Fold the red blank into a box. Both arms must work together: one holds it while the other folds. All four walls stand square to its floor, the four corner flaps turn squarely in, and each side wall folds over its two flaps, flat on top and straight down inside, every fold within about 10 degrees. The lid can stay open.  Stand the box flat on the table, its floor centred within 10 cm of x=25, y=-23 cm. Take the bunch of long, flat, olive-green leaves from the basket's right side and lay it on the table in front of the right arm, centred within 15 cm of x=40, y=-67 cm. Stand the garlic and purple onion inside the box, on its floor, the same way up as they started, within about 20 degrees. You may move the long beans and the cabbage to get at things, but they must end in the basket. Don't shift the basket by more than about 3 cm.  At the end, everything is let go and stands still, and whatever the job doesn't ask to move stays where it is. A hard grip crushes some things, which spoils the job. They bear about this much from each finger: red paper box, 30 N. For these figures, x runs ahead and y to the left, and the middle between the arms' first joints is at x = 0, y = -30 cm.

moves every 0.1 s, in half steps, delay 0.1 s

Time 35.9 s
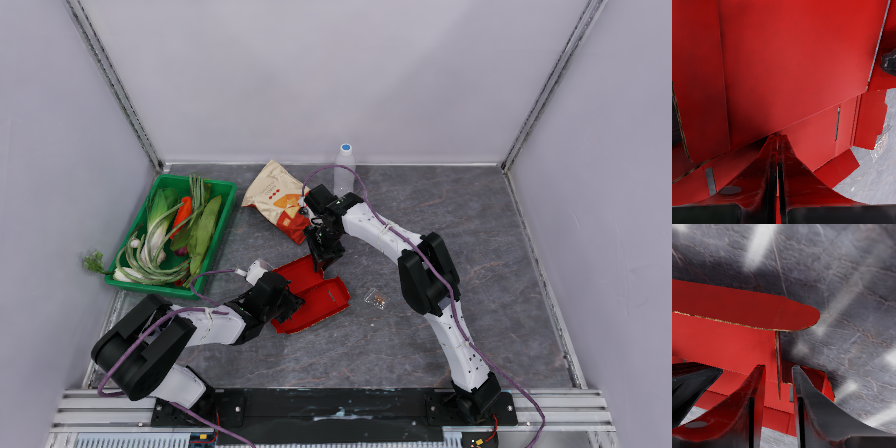C556 R493735376466594502583529548019 L483744356530569566566435538000

R509436517524470514500 L489514491494500506500
R510440511531460518500 L490514489494500506500
R512464500530454516500 L492514490494500506500
R510488494530450516500 L492514490494500506500
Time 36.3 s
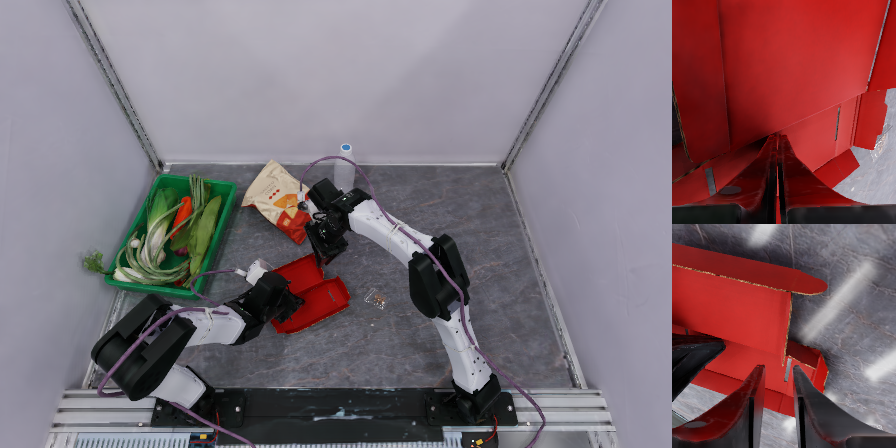C556 R495726376462592506576527559019 L483744356530569566566435538000

R504500498530448516500 L489514491494500506500
R503504499532446517500 L489514491494500506500
R499496502533446519500 L490514489494500506500
R498490503536444521500 L490514489494500506500
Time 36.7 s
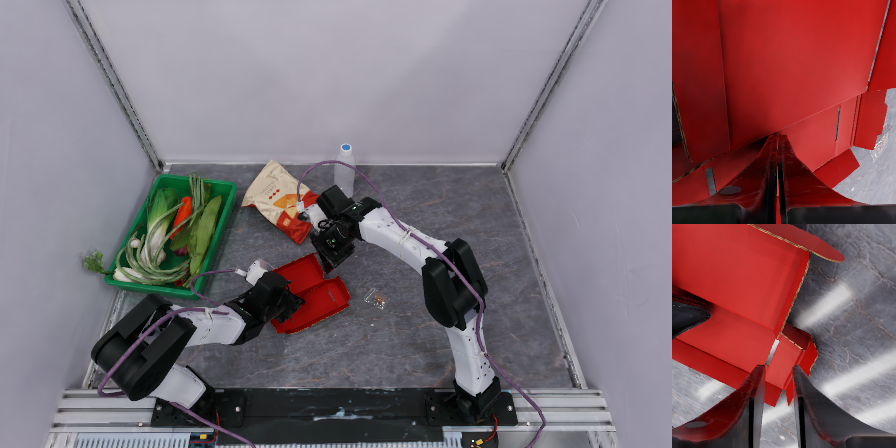C556 R499726371457590507560523577019 L483744356530569566566435538000

R496486502535444523500 L490514489494500506500
R496488502535444523500 L490514489494500506500
R496490500535446523500 L490514489494500506500
R494494494533446522500 L490514489494500506500
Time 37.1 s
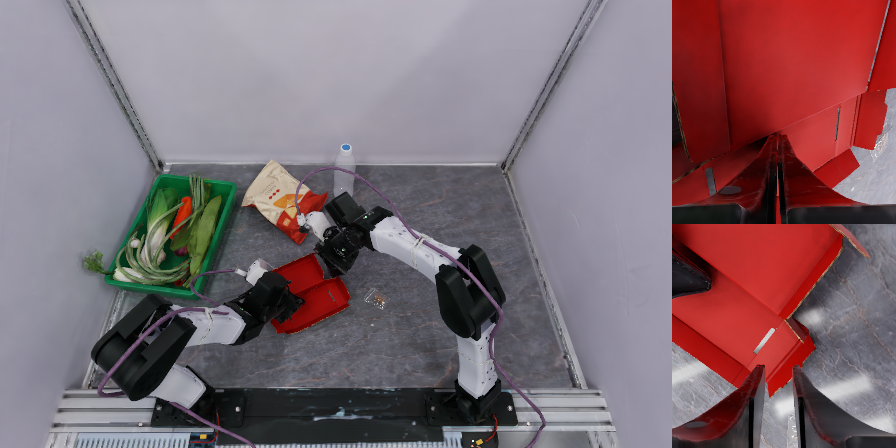C556 R501724368450586507538515591019 L483744356530569566566435538000

R492498486531448523500 L489514491494500506500
R490498482531448523500 L489514491494500506500
R486502476528448523495 L490514489494500506500
R486504473526446522495 L492514490494500506500
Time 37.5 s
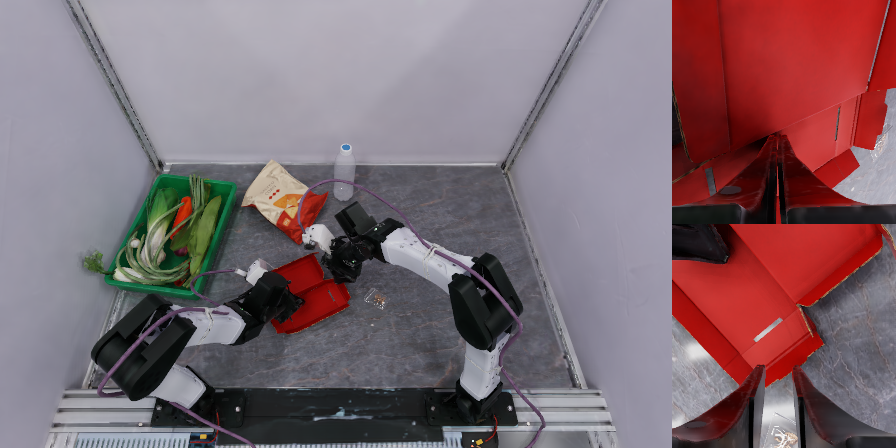C556 R504725363443582505517506598019 L483744356530569566566435538000

R485504470526446522493 L492514490494500506500
R484506465526446522500 L489514491494500506500
R484506460526446522495 L489514491494500506500
R482506457526444522500 L490514489494500506500
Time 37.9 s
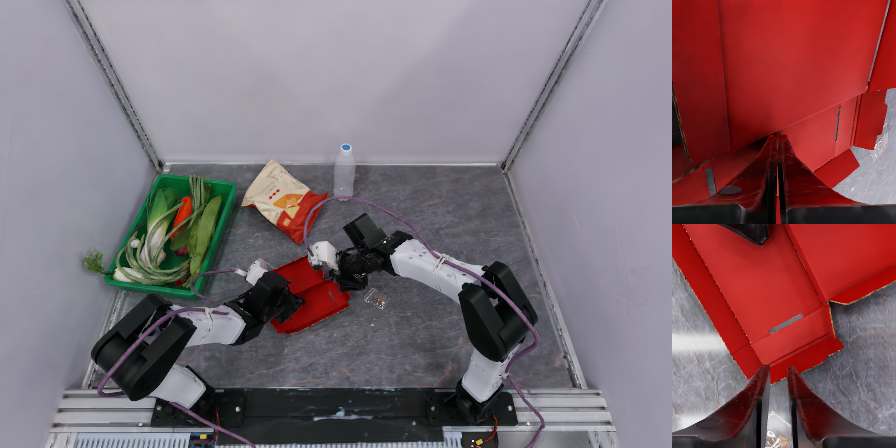C556 R506726357438578500495496600012 L483744356530569566566435538000

R480506456526444522500 L490514489494500506500
R481508454524444521500 L492514490494500506500
R482508457522446522500 L489514491494500506500
R481506461520450521500 L490514489494500506500
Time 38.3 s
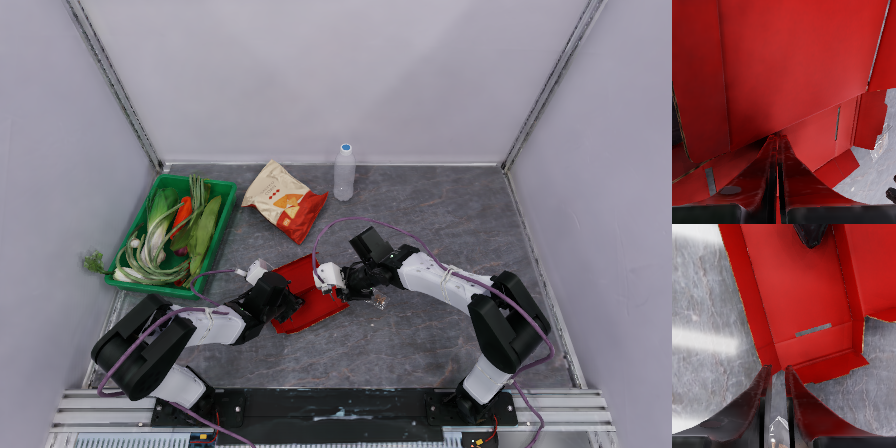C556 R507728350434575494474485595010 L483744356530569566566435538000

R480504467517456519500 L490514489494500506500
R481504470511466516490 L490514489494500506500
R482504475508474514490 L489514491494500506500
R485506477505480512500 L489514491494500506500
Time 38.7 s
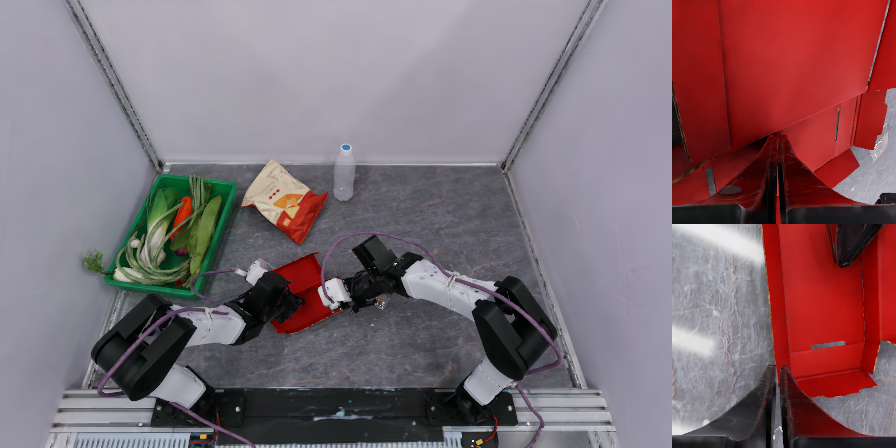C556 R507729345432573488460477589002 L483744356530569566566435538000

R487508478501482510500 L490514489494500506500
R487508478499482509500 L492514490494500506500
R487506478499484509500 L492514490494500506500
R487506483498486508500 L489514491494500506500
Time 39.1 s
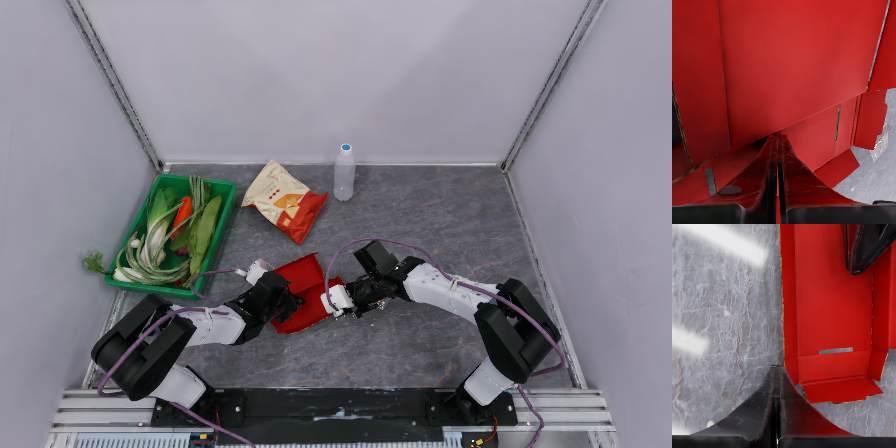C556 R508730343432572486456475586000 L483744356530569566566435538000

R486504485498490508500 L489514491494500506500
R485502491498490508500 L490514489494500506500
R485502491498492508500 L490514489494500506500
R485502491498492508500 L492514490494500506500
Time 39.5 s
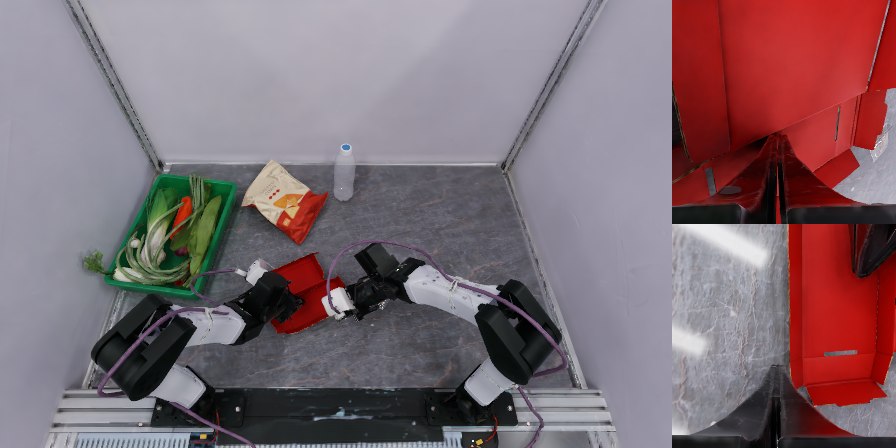C556 R508730342432572485454474585000 L483744356530569566566435538000

R485502491498492508500 L490514489494500506500
R486502492497492505500 L490514489494500506500
R490504494498494503500 L489514491494500506500
R495506497 L490514489494500506500
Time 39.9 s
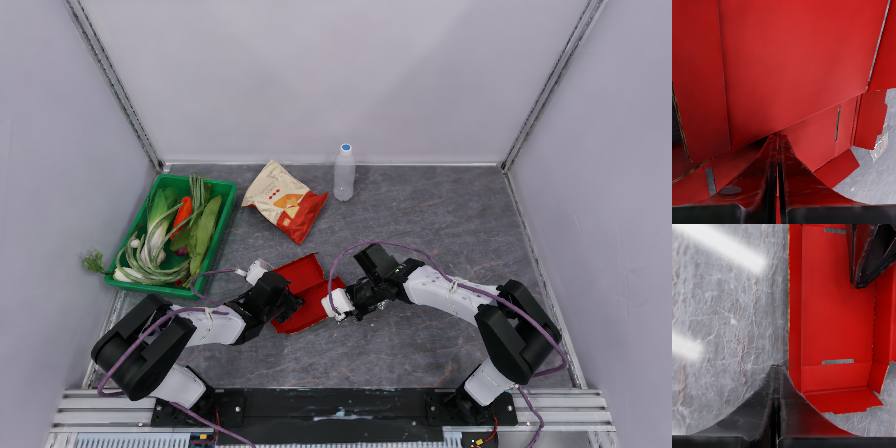C556 R507729341430570483453473584000 L483744356530569566566435538000

R497508501 L490514489494500506500
R499508502 L490514489494500506500
R501506503 L489514491494500506500
L489514491494500506500
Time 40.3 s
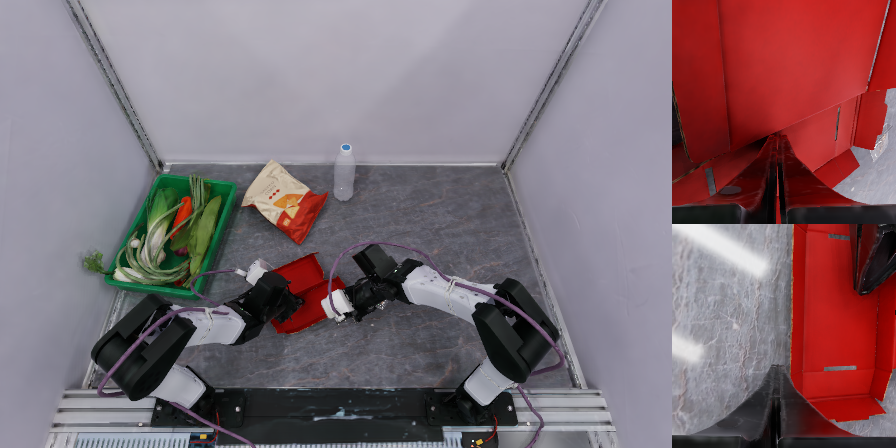C556 R506730340430569482452474584000 L483744356530569566566435538000

L490514489494500506500
L492514490494500506500
L492514490494500506500
L490514489494500506500
L489514491494500506500
L489514491494500506500
L490514489494500506500
L490514489494500506500
L492514490494500506500
L489514491494500506500
R496522502500504500500 L490514489494500506500
R496540502500506500500 L489514491494500506500
R496546500500508500500 L490514489494500506500
R498538499500508500500 L489514491494500506500
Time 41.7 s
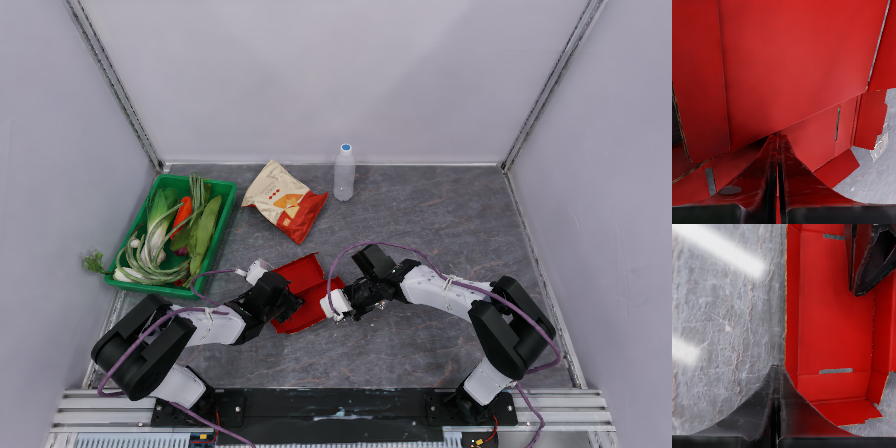C556 R505732341429569483452472583000 L483744356530569566566435538000

R497522501503506502500 L490514489494500506500
R497522505503504502500 L490514489494500506500
R502532501 L490514489494500506500
R509538493 L490514489494500506500
